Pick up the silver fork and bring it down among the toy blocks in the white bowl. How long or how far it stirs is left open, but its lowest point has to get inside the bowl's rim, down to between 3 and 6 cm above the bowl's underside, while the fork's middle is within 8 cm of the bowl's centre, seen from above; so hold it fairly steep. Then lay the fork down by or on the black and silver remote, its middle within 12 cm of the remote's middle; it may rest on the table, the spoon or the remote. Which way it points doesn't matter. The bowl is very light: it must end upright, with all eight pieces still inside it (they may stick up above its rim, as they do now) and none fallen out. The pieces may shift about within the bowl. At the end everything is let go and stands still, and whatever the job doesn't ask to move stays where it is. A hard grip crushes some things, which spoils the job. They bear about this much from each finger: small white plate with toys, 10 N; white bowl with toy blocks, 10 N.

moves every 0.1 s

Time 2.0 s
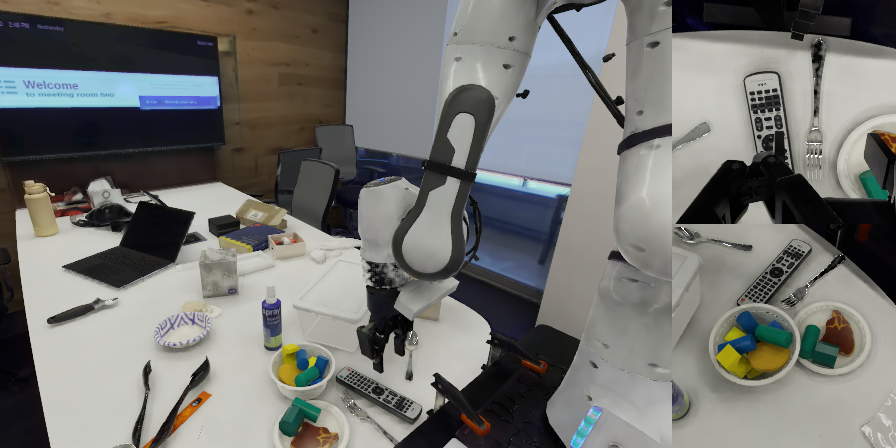C520 R528624391510599492427502432057e571459374

R487570500495499499493
R490556501
R493538503
R494524504
R496512505
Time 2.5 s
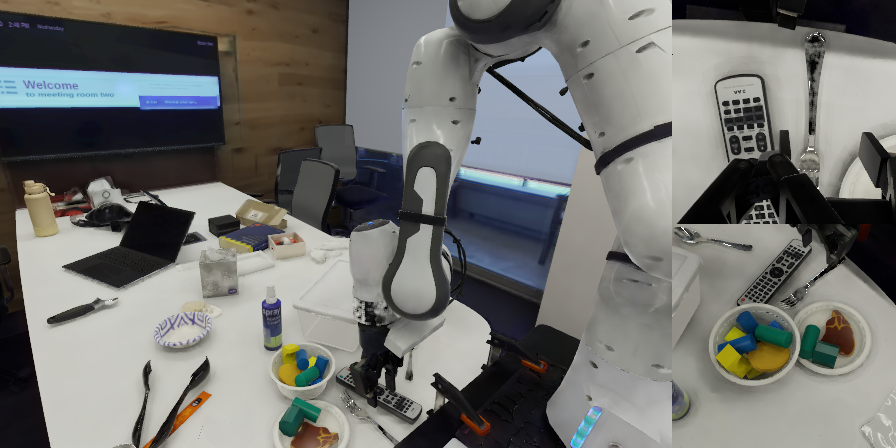C520 R526642390511599487428499431053e556473386

R497505505
R498501505
R499500504
R499500503
R500500502
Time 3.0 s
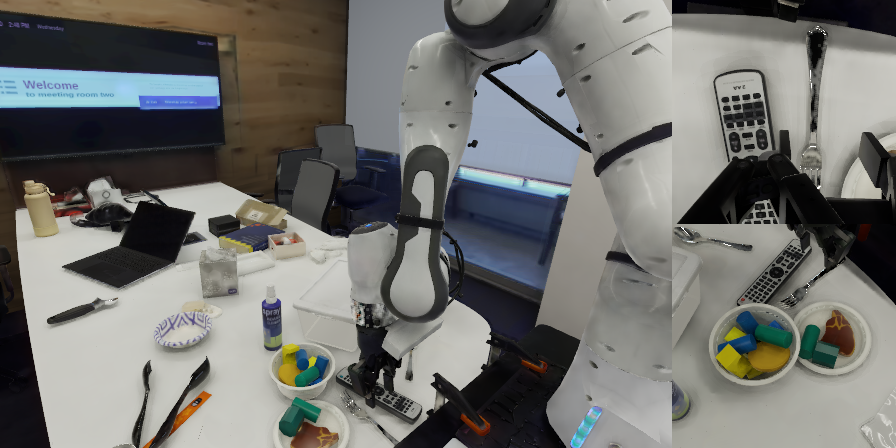C520 R526642391511599488428499431053e555474387

hold
hold
hold
hold
hold
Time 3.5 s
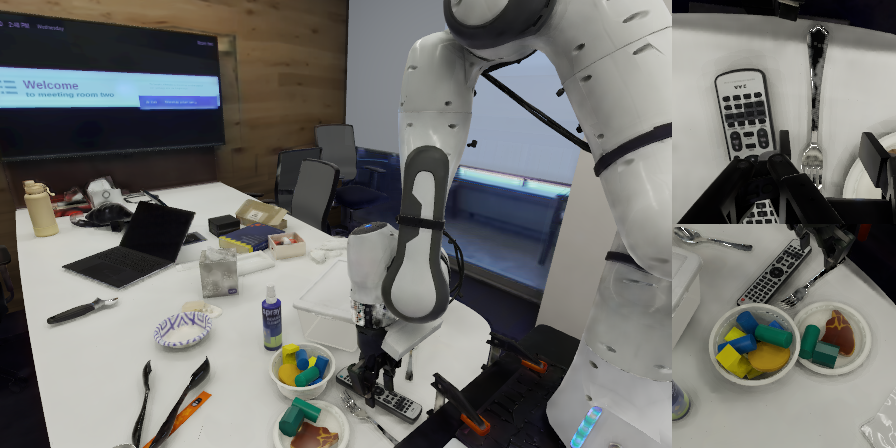C520 R526642391511599488427500431053e554474386

R499515500500499500487
R498530500500499500487
R498531499500499500489
R498538498500500500490
R498541498500500500491
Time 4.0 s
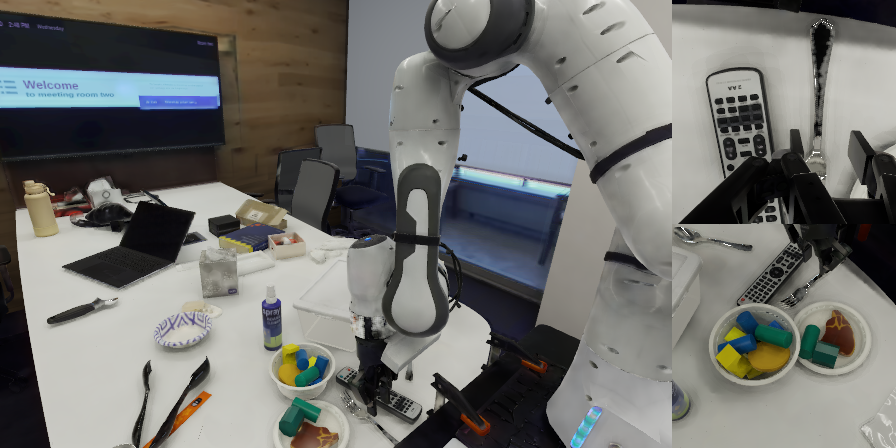C520 R525650391511599489428500431035e549480388

R498539499500500500494
R498538500
R498527500
R498517501
R499508501
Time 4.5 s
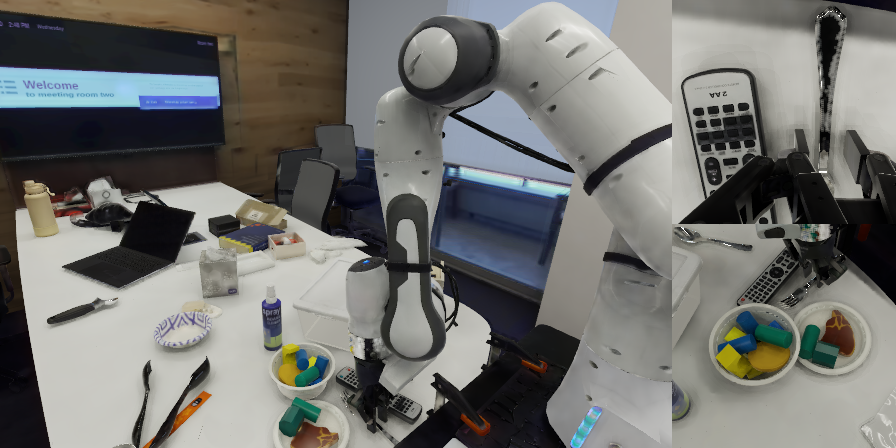C520 R525660391511599489428500431032e543490390

R499503500
R499501500500500500468
R500501499500500500468
R500501499500500500471
R500501499500500500480
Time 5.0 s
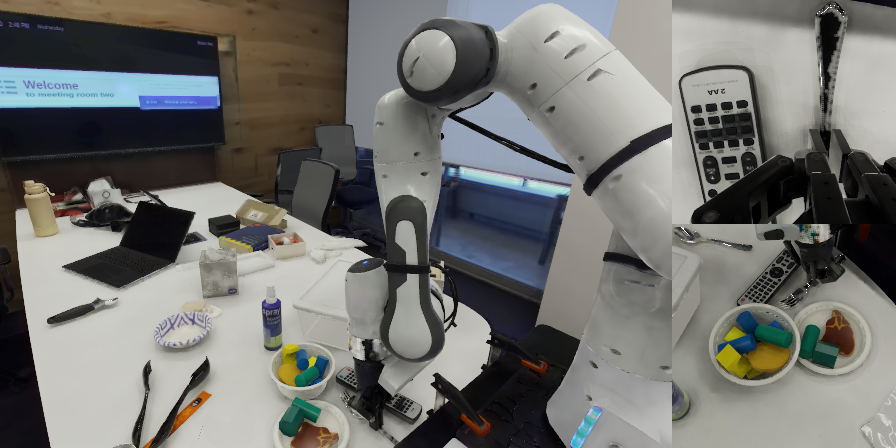C520 R525660391511599489428500430010e543490390

R501501499500500500489
R501501499500500500491
R501501499500500500491
R501501499499500500491
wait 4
R499489499
R498478498
R496467497
R495456496
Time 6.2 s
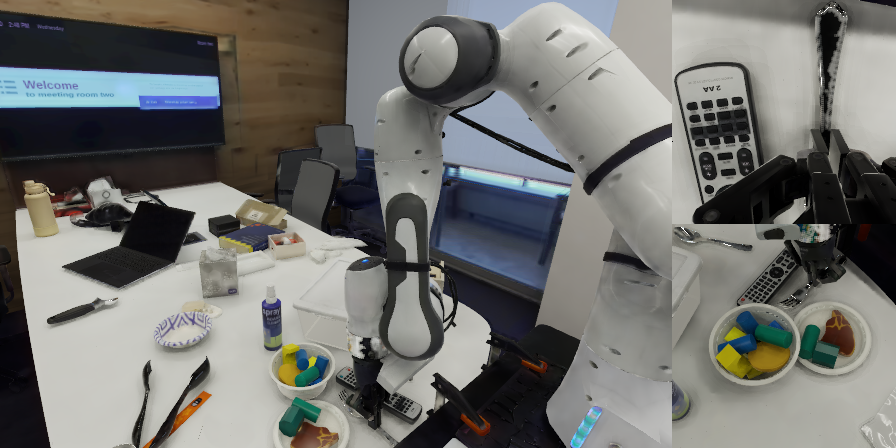C520 R523659390510599489428499431008e544488390

R497447496
R499442496
R501441496
R503441496
R505437496
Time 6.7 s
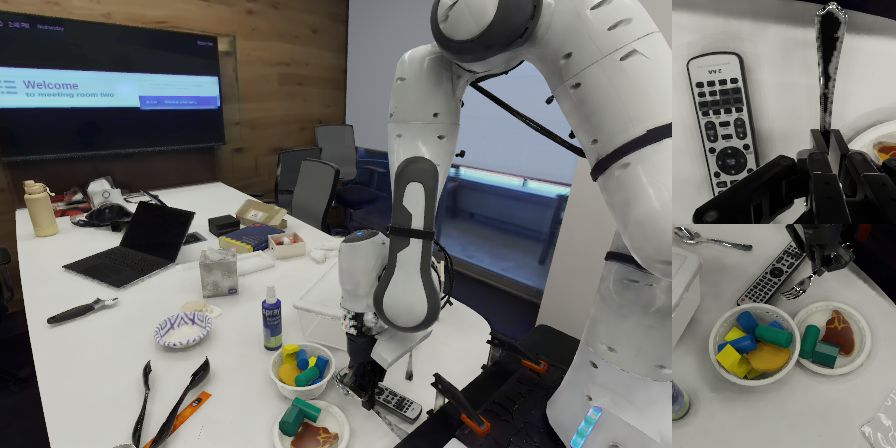C520 R520645390509599488428498430008e552477387

R507432496
R508445497
R510459498
R512474498
R511484497
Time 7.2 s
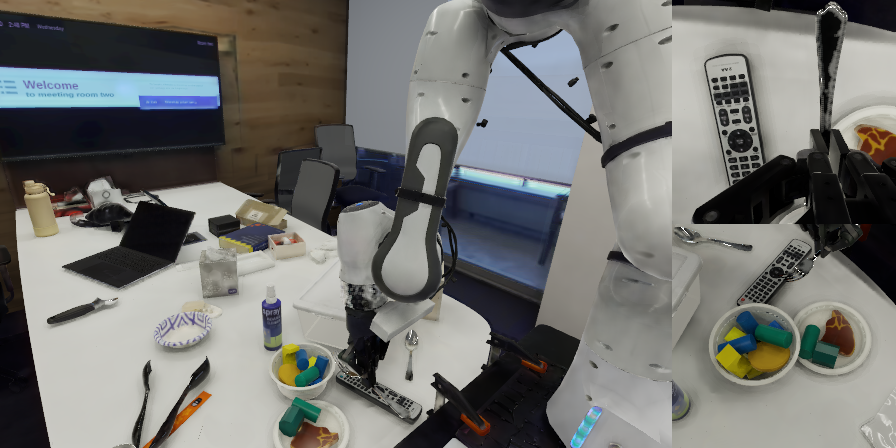C520 R520632389509599489427499431008e562466382

R509488497
R506489499
R503490500
R501493501
R500496501
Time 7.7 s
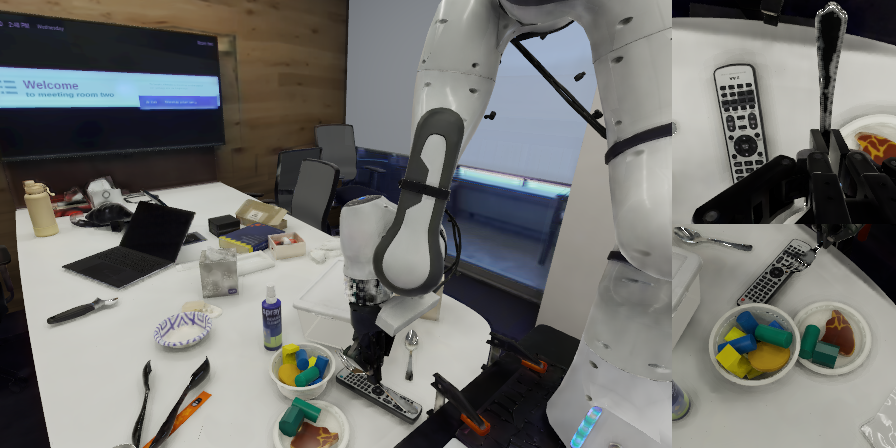C520 R522629389511599488428500430008e564464380

hold
R499502500
R499503500
R499503500
R499503500
R499503500
R499503500
R499503500
R499503500
R495499507501496493491
R491494514501492486491
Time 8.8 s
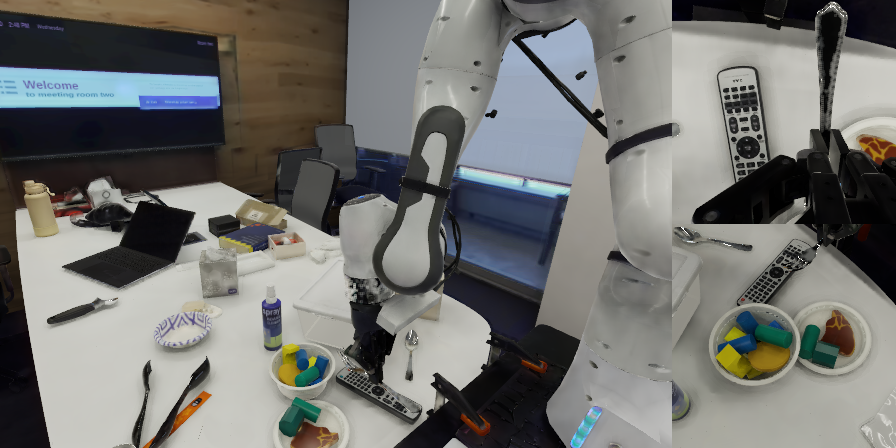C520 R523629389514598488429502430008e564464379

R486490522502487481491
R481488527503484478491
R481489530504483477491
R482492532504483476491
R483494533504484476491
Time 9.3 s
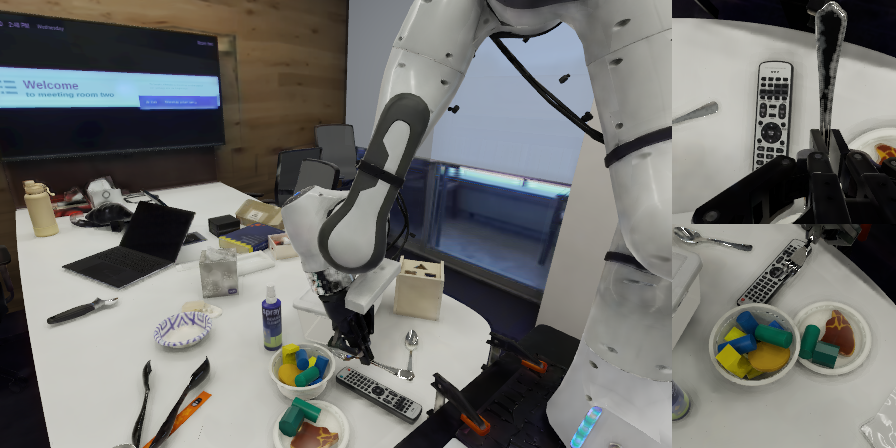C520 R518622395542591494445519419008e558466377

R483495534504484476491
R482495536504484476491
R481495537504484477491
R477492542505483477491
R475489547505483476491
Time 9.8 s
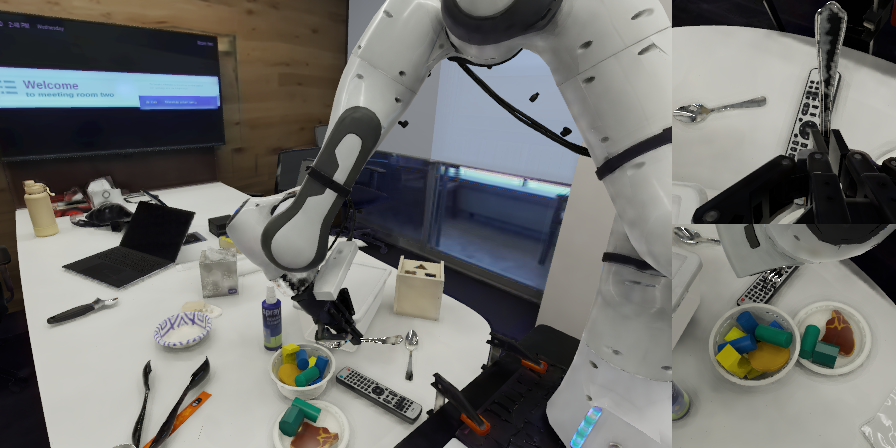C520 R514617404566575505469532411008e547476378

R473488548505483475491
R472488548505483475491
R473491545505483475491
R475493542506483475491
R476494539506483475491
